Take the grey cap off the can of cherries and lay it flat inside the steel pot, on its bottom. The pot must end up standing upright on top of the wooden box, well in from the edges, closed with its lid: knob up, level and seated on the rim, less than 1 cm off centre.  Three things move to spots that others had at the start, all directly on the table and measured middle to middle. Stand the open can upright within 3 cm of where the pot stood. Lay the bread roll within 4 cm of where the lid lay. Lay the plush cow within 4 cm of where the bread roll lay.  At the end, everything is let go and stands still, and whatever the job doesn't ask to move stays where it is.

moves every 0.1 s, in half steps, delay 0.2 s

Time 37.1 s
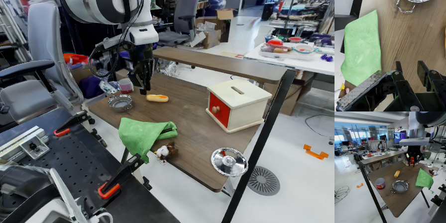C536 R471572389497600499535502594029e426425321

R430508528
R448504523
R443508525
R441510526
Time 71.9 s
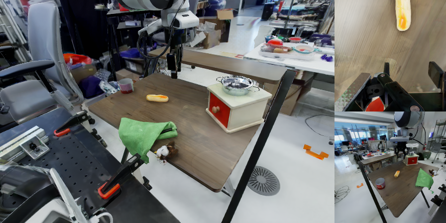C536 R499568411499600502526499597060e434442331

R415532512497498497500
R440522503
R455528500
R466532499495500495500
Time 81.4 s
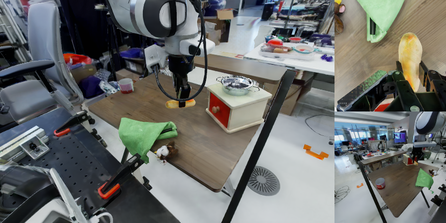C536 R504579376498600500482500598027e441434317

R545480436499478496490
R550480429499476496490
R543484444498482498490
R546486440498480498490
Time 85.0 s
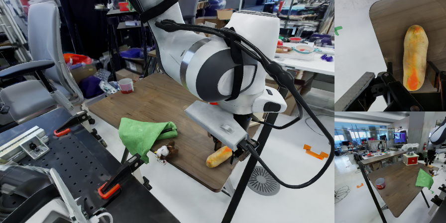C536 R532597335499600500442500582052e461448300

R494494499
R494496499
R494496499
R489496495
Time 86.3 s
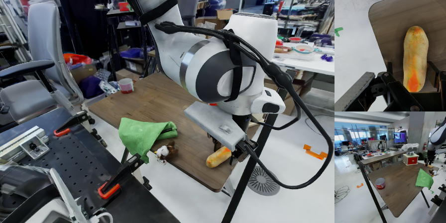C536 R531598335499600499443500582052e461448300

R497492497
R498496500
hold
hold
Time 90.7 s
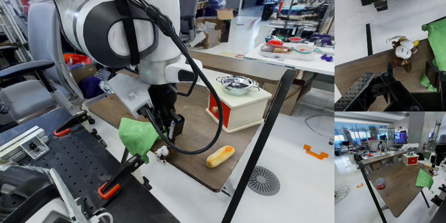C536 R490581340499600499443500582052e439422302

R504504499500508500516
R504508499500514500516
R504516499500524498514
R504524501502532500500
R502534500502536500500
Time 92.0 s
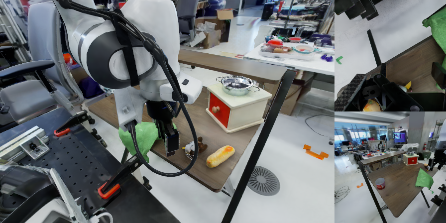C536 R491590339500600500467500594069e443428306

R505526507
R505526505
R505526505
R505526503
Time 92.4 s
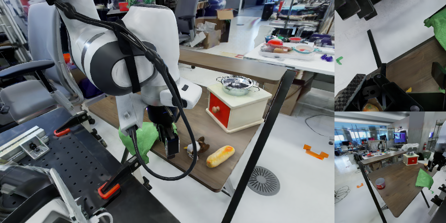C536 R491593339501600499467501594069e444430308

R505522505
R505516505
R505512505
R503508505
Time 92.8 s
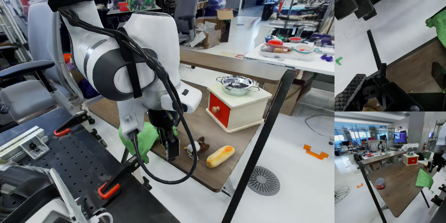C536 R491595339501600499467501594069e446432309

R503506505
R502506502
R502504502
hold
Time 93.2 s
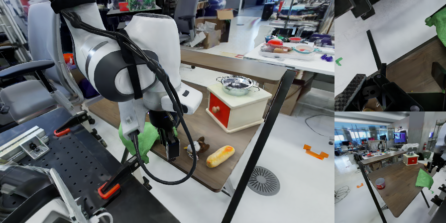C536 R491596340501600499469501595069e446433309

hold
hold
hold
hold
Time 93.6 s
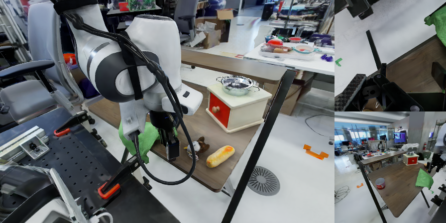C536 R491597340500600500469501595069e446433310

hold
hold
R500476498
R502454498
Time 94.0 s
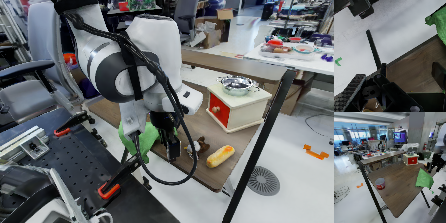C536 R492597340500600500468501595069e446433309

R534424505500496502500
R561400509500492502500
R572402508499490504492
R569420505499492504492
R551444503499494504493
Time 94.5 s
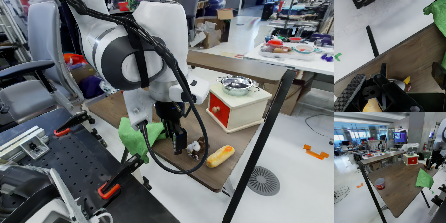C536 R497589342502600500466501594068e444430308

R534466503499494504500
R521478505499494506500
R516482503501496506500
R514490503501496506500
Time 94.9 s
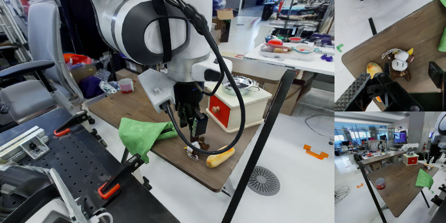C536 R507581343502600500463501593060e443427304

R512498501
R510504500
R510510502
R509512504
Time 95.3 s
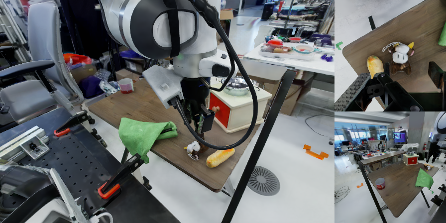C536 R510579343502600500461501592060e444427304

R507510504
R503508503
R500504502
hold
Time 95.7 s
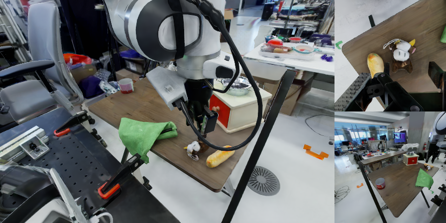C536 R512580343502600500461501592060e445428304

hold
hold
hold
hold
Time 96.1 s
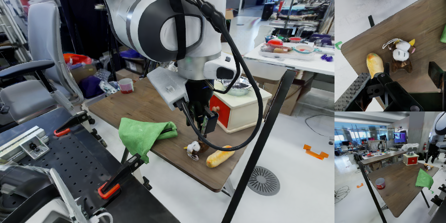C536 R512581344501600500461500592060e445429304

hold
hold
hold
hold
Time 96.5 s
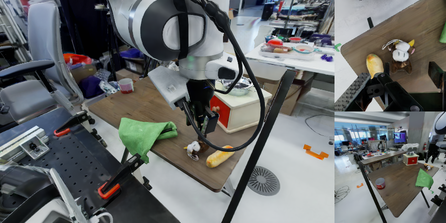C536 R512581344499600500461499592060e446429303

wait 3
R506516499498498498494
R513534499498498498494
R514546501498500498495
R514554501
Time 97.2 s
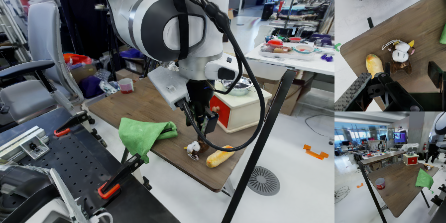C536 R511581344499600500460500592056e447430303

R514552501
R515548499
R515532499
R515528499
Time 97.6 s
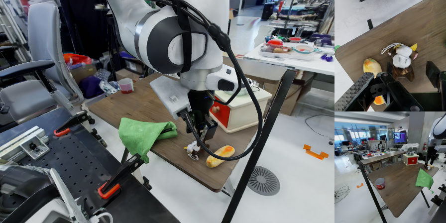C536 R511588344497600499460500592054e450434305

R514522501
R514522501
R512518501
R512518501
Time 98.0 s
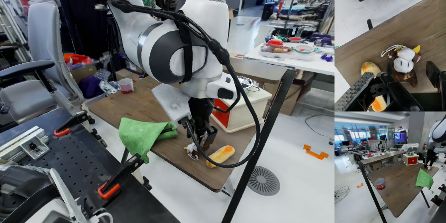C536 R512592344497600499460500592054e452437306

R513520499
R513522499
R511520498
R511514498
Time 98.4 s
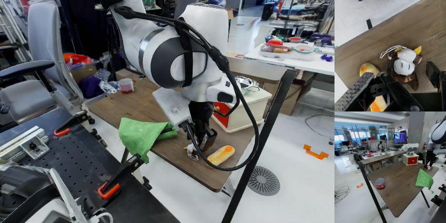C536 R512595344497600499460500592054e453439306

R510508500
R512504501
R512502501
R509502498
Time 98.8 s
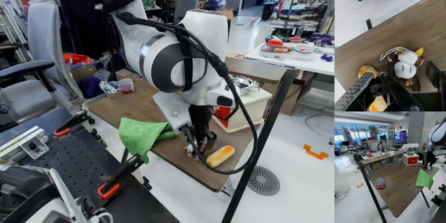C536 R512596344498600499460499592054e453440307

hold
hold
hold
hold
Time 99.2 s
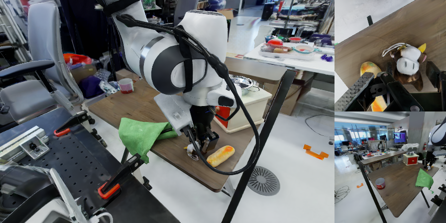C536 R513597344500600500460500592054e453441307

hold
hold
hold
hold
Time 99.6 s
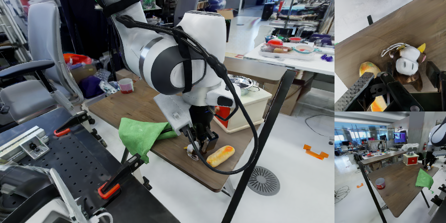C536 R513597344500600500460501592054e453441308

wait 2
R496498499500500502460
R496498499500500502460
R496498499500500502460
R496498499500500502460
R496498499500500502469
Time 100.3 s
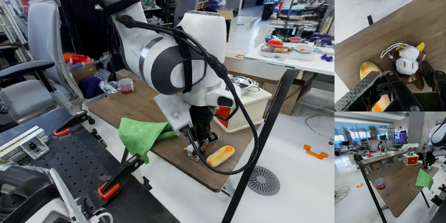C536 R513597344500600499460501592041e453441308

R498498500500500502473
R498498500500500502473
R498498500500500502473
hold
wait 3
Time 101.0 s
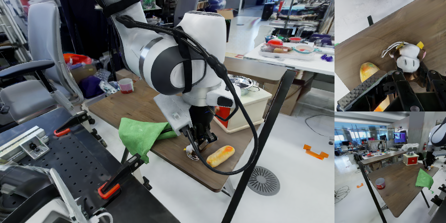C536 R513597344500600499460501592028e453441308

R500480516
R501462533
R501428560
R503402580
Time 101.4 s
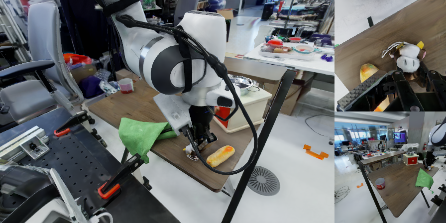C536 R513596344499600499460501592028e453440308

R489396598
R473404607
R459440604
R452474596
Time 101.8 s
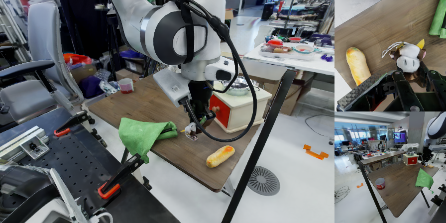C536 R513584355499600499460500592028e448435309

R454500590
R469512565
R473516568
R474522574
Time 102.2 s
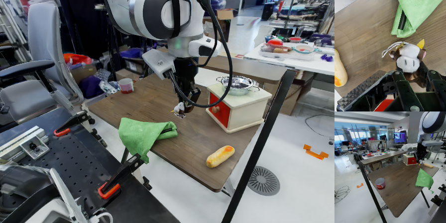C536 R505578369499600499460501592028e442431313

R469526585
R476524574
R475526578
R474528582
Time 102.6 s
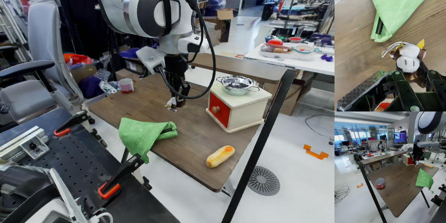C536 R499578378499600499460501592028e440433317

R470528590
R477526575
R475528578
R474530582
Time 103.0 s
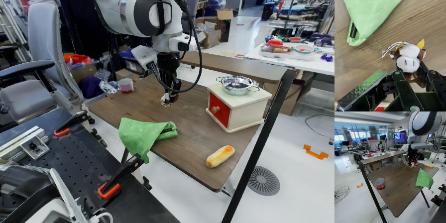C536 R493580388499600499460501592028e438435322

R470534592
R475532576
R474536580
R475538585
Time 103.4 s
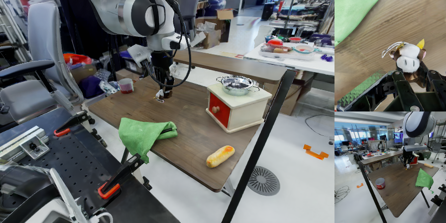C536 R488582398499600499460501592028e436439327

R473540594
R480538584
R481546578
R485550566
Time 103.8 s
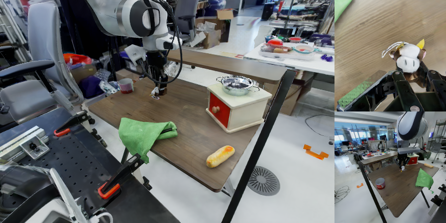C536 R483584408499600499460501592028e434444332

R489552559
R493548552
R497548540
R502546529
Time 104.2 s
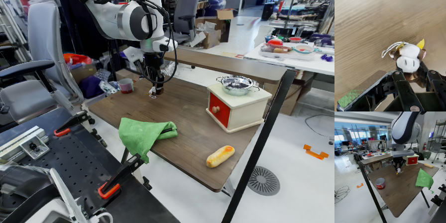C536 R480588416499600499460501592028e433449336

R504540521
R504538517
R503536515
R503532515
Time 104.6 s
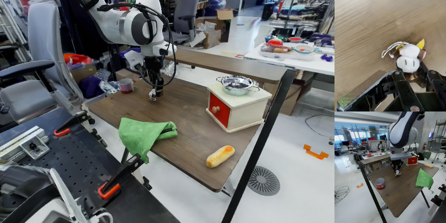C536 R479592419499600499460501592028e433454338

R503526515
R503522515
R503518515503500497533
R503518515503500497533
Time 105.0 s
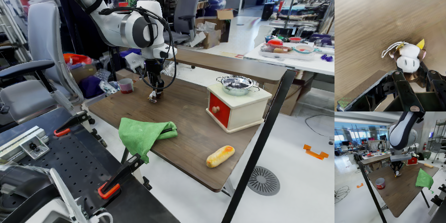C536 R479595419499600499460501592028e434456339

R503516513503500497533
R504514511503500497524
R505508507502500498515
R505504503500500498506
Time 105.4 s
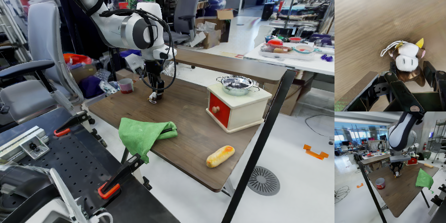C536 R479596420499600499460501592050e433458340

hold
hold
hold
R496498499
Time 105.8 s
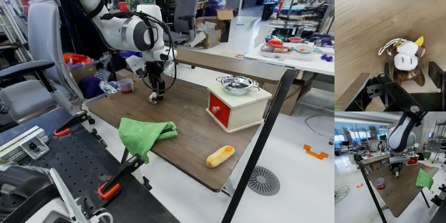C536 R480597421500600499460501592060e433459340

R496498499
R496498499
hold
R495498493
R493498486
R491498486
R491498486
R491496486
R492494488
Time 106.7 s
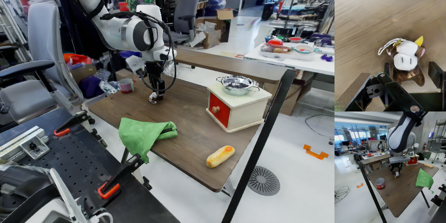C536 R480597421500600499460501592060e433459340

R492494488
R494492490
R496492491
R497492495
